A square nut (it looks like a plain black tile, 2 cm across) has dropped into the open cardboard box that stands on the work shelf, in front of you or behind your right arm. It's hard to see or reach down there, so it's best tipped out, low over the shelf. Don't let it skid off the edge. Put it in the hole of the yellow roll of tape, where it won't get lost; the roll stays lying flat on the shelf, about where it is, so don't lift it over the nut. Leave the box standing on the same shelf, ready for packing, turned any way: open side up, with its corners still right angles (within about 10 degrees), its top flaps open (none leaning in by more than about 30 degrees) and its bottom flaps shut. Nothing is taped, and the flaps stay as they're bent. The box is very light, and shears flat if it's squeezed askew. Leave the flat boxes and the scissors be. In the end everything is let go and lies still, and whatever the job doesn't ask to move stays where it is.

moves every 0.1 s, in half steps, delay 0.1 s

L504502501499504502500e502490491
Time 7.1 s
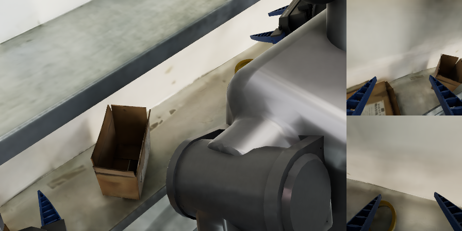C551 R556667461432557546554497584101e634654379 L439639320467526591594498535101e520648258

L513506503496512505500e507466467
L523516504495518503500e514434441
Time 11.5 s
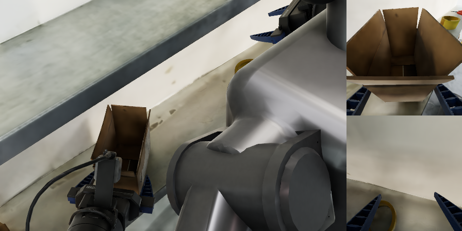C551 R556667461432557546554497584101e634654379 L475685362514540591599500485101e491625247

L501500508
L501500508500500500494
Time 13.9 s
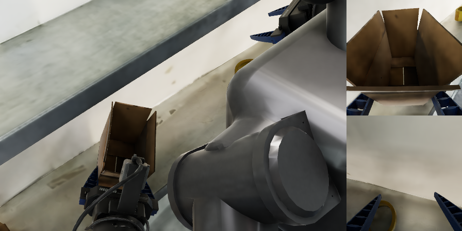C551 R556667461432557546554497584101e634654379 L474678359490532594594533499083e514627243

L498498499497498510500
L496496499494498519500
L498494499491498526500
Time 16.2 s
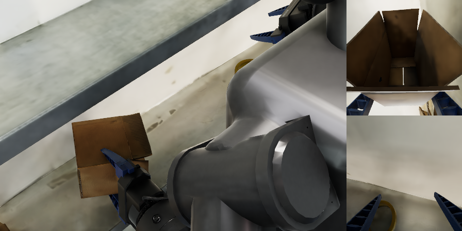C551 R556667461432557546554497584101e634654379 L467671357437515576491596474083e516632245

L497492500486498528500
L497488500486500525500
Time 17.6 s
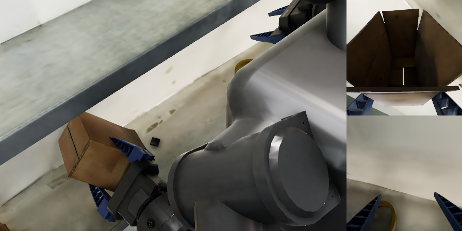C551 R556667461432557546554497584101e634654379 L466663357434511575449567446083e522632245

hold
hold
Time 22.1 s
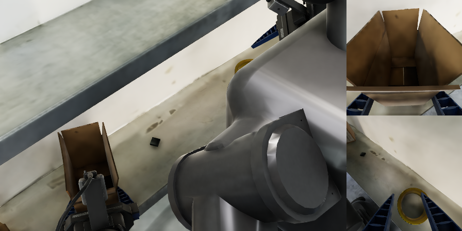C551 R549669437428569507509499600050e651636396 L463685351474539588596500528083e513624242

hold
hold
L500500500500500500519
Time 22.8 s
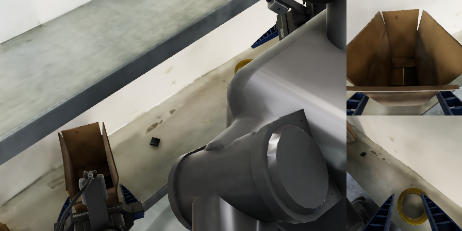C551 R549669437428569506508500600050e651636396 L463685351475539588596501527100e513625242

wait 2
L505490485503500500500
L508478472507500501500
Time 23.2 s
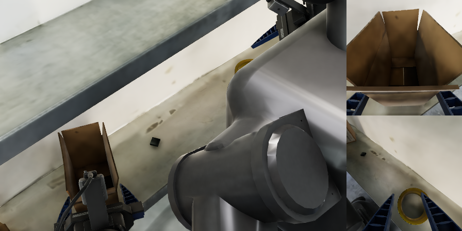C551 R549669437428569506508500600050e651636396 L463684350475538589596500526101e515625242

L510460445510498503500
L515448428515498505500
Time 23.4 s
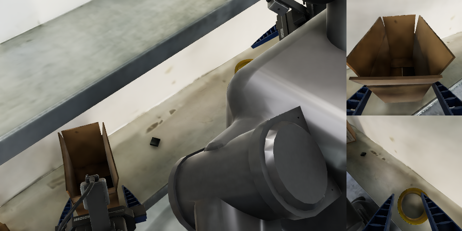C551 R549669437428569506508500600050e651636396 L465680346476534591597500526101e524625242

L511458435511496502500
L505472451507496501500
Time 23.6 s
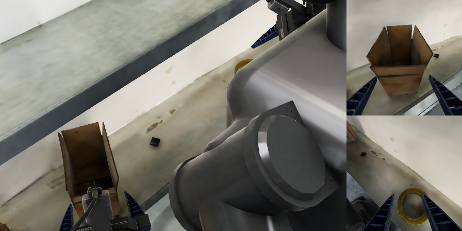C551 R549669437428569506508500600050e651636396 L467675339475530592596500527101e532624243

L502486476
L498498490
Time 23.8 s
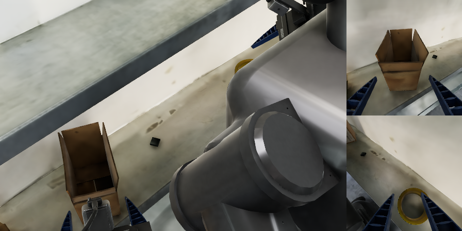C551 R549669437428569506508500600050e651636396 L467674337474528592596500527101e535623243

hold
hold
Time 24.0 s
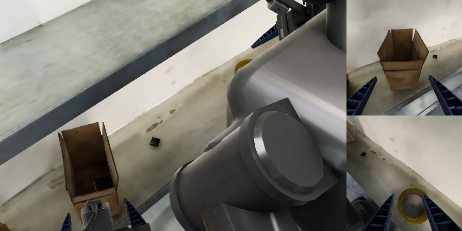C551 R549669437428569506508500600050e651636396 L467674337474528592596500527101e536623243

R497502497e497502503
R488506495497500500500e492508506
R477512490492502501500e483516514
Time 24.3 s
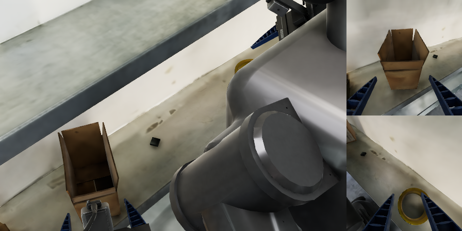C551 R548670436428569506508500600050e650637396 L467674336474528592596500527101e536623243

R463518484486504501500e473524519
R450524475484504500500e465530522
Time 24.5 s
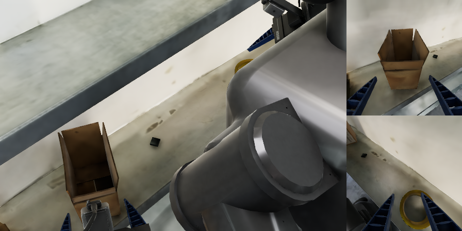C551 R545672435428569504510505599050e648639398 L467674336474528592596500527101e536623243

R438526468483502501500e455534527
R429526460482500500500e447536531
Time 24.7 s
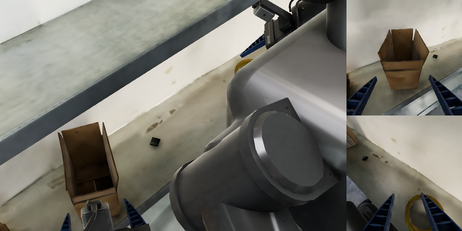C551 R539675432428569500511511599050e644642401 L467674336474528592596500527101e536623243

R423528452481500497500e437538536
R416526444483498496500e429534539
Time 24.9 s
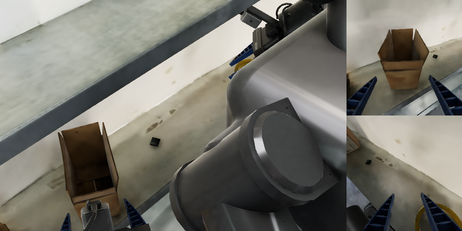C551 R531678427429570496513518598050e638646404 L467674336474528592596500527101e536623243

R413526436484496494500e422530541
R411524431487496494500e417526542
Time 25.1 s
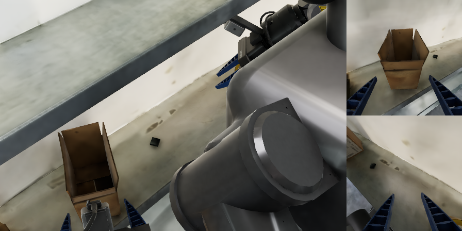C551 R523681421431572492513524596050e630649408 L467674336474528592596500527101e536623243

R414522426489494491500e411520542
R421520424496494489500e408514542
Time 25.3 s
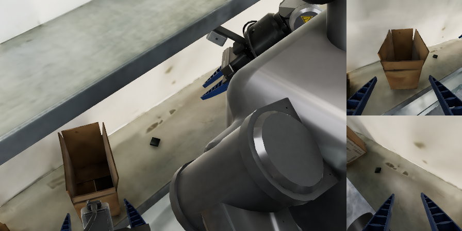C551 R515684414433574488513528595050e622651412 L467674336474528592596500527101e536623243

R424516426502494489500e405506540
R432516428506494490500e408498537
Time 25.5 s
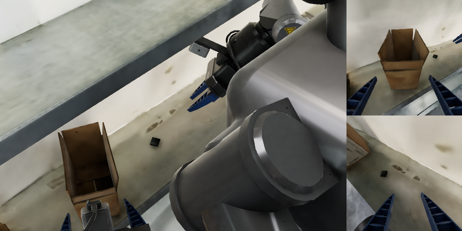C551 R507687407437577487514527595050e613652416 L467674336474528592596500527101e536623243

R441514436511494491500e410492534
R450514441514494493500e414486529
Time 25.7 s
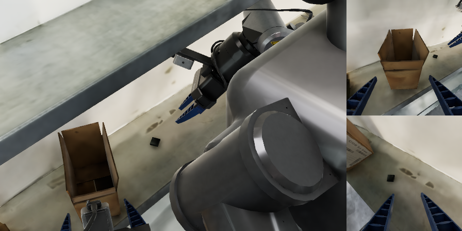C551 R501689400440579489514523596050e604651420 L467674336474528592596500527101e536623243

R455512454517496496500e420482526
R463512463520496496500e424478521
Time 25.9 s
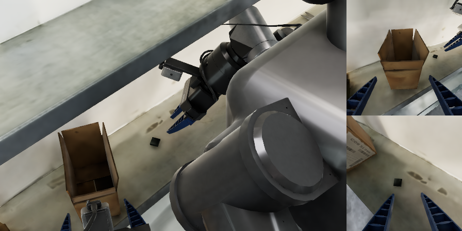C551 R497690396442581494514518598050e596649422 L467674336474528592596500527101e536623243

R469508471521498497500e429476518
R473504479518498500500e440476514
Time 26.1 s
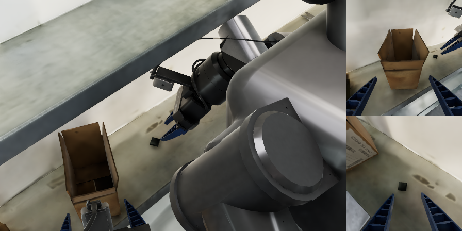C551 R494692393443582500514510599050e589647424 L467674336474528592596500527101e536623243

R478504486517498502500e451478511
R482502493514500502500e461482509
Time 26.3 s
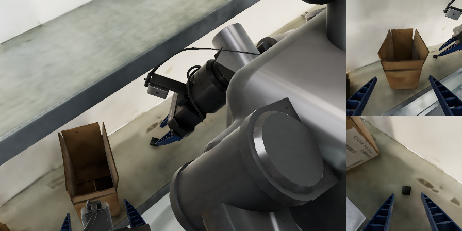C551 R492692392443582504514504599050e584645425 L467674336474528592596500527101e536623243

R488500492511498502500e472486505
R493498496507498501500e485492503
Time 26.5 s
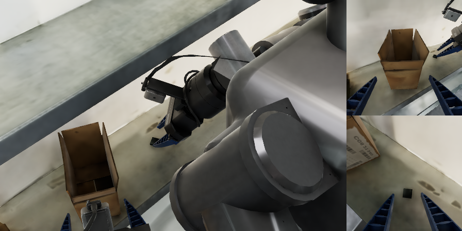C551 R491692391442581507513500599050e581644426 L467674336474528592596500527101e536623243

R497500497e492496501
hold
